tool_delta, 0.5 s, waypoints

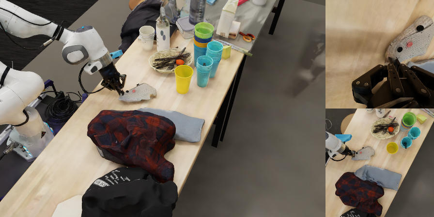R -199 1073 947, 37 90 -23, 92 -39 -7, 9. Camera 1118, 0 78 62, 100 0 0

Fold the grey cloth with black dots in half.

R510518434531486488491
